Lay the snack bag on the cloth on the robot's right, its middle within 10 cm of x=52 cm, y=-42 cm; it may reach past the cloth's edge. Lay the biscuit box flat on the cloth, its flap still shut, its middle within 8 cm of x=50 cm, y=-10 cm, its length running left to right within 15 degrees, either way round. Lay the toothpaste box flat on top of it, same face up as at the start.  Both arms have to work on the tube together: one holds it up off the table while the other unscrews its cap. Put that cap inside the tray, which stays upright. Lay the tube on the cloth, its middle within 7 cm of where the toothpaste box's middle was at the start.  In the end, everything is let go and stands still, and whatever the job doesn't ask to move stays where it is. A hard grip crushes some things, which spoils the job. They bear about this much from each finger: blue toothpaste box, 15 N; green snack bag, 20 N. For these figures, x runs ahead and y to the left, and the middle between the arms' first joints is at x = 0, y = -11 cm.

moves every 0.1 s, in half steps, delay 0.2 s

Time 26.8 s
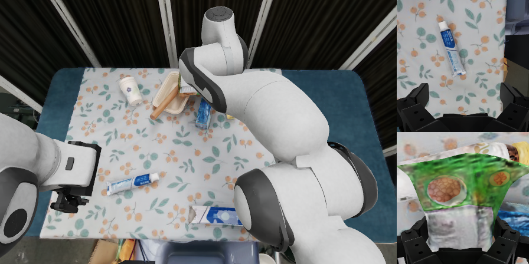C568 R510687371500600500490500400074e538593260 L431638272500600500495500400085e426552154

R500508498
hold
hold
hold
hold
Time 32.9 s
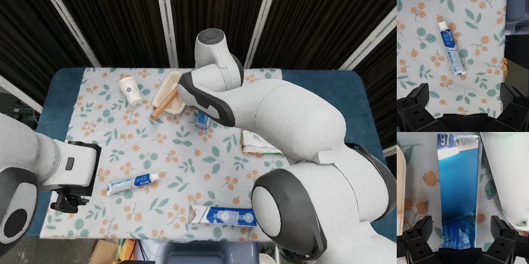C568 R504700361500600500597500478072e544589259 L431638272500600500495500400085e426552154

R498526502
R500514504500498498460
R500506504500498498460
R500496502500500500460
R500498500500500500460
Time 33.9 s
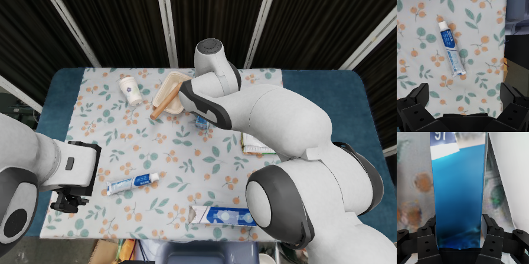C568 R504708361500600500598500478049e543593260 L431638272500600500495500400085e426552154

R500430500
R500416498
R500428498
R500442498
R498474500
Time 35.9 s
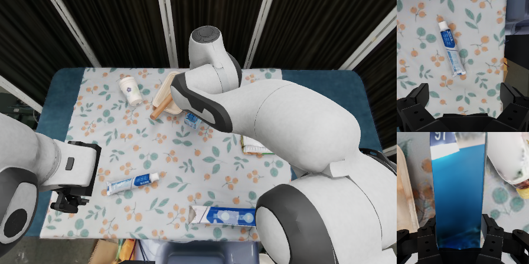C568 R500690351500600499585500447049e542578251 L431638272500600500495500400085e426552154

R471506404502576500490
R471506404502574500490
R472508414502574498490
R474512418502572498490
R484532443502548498490
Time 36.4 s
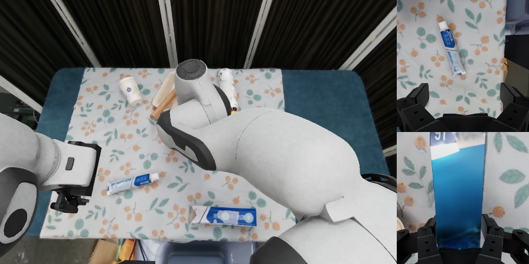C568 R491692327500600499530499405049e537566239 L431638272500600500495500400085e426552154

R491552461502524500490
R501564486500510500490
R502560502
R502540506
R502528504
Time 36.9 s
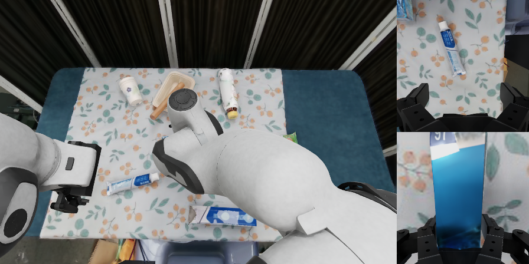C568 R487704315500600499499499400049e532565237 L431638272500600500495500400085e426552154

R502510500502500500530
R502502500502500500530
R502498500502500498530
R504498500502500498522
R504500498500500498513
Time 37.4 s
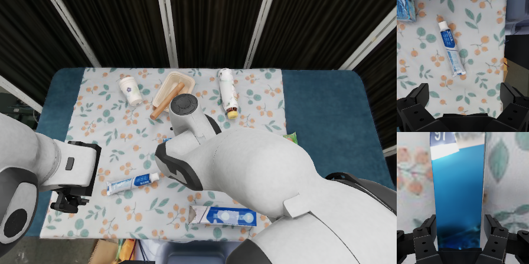C568 R487708316499600499500499400061e531568240 L431638272500600500495500400085e426552154

hold
hold
hold
hold
R500474500 L504524506500496500477
R500450500 L511548511500492500477
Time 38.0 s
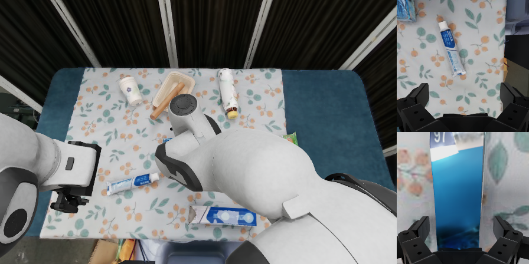C568 R488707316500600500500500400078e531566238 L431638272500600500495500400085e426552156

R509416481 L520588521500488500481
R515404461 L524608526500484500490
R535432421 L526618528500482500500
R545462397500502502500 L526620528500482500500
R554496380 L526620530500482500500
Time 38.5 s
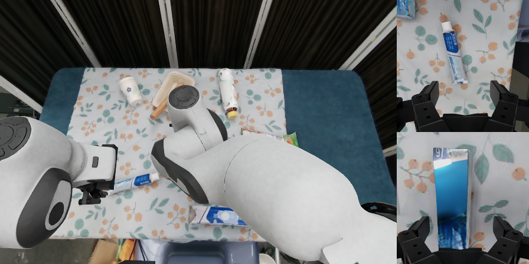C568 R490691311501600500500500400078e535558228 L435656276500600500505500400062e427548166

R550498386502502502500 L524622530500482500500
R550496388 L522616527500484500500
R548496388 L520610523502486500500
R550498388500502502500 L511580515502492500500
R550498388 L505560510
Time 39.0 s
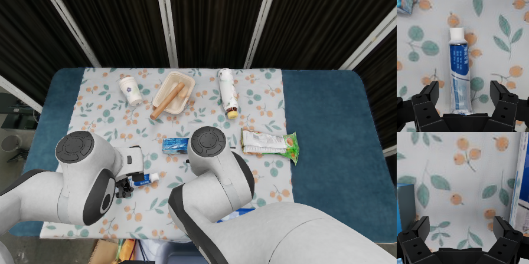C568 R505688279501600500498500400078e543547203 L441689282500600500522500402062e430545198

R547506394502502500500 L498524504
R543516401 L500506504
R526532438
R510540473
R498526500
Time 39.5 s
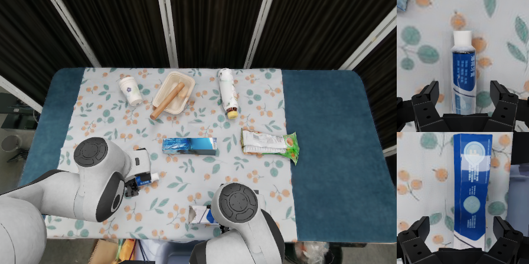C568 R516690255501600500497500400078e549544184 L442696284500600500523500403062e430547210

R496512502
R496496504
R498496502
hold
hold
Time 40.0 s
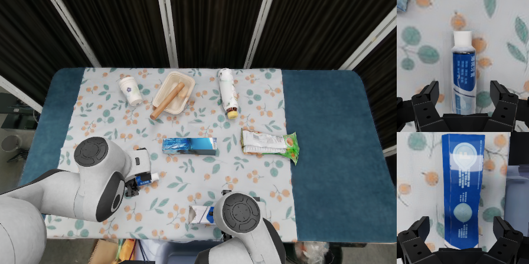C568 R517694253500600500497500400078e548544187 L442696284500600500523500403062e430547210

hold
hold
hold
R500522500500502500500 L498520500
R500546498498504500500 L498540502
R500562498 L498554502
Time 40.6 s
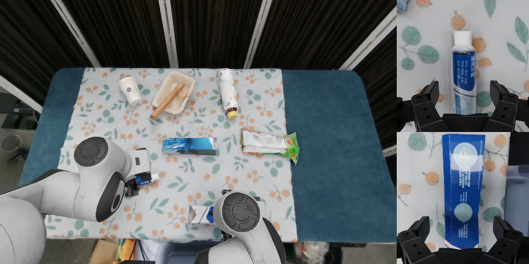C568 R517695254500600500496500400078e547544189 L442696284500600500523500403062e430547211

R498558504 L500550504
R498540506 L498534504
R498532502 L500528504
R500518500502500500477 L500516504500498500460
R500506502502500500477 L500508502500498500460
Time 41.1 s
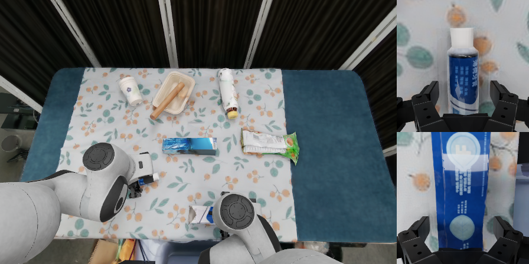C568 R516706253500600499495499400078e542547205 L442707283500600500523500403062e430551222

R500500500500500500481 L500500502500500500460
R498500500500500502490 L500500500500500500460
L500500500500500500460
L500500500500500500464
L500500500500500500464
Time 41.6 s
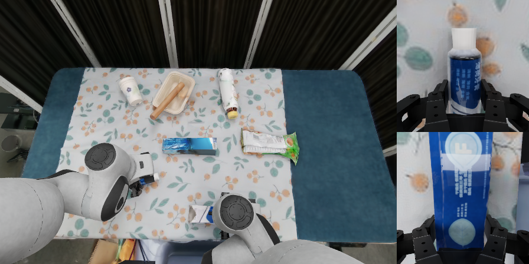C568 R516708253500600500495500400055e542548209 L442708284500600500524500403036e430552224

L500500500500500500464
hold
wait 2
R500480500 L500474500
R500458500 L500446500
R500428498 L501412488500512500490
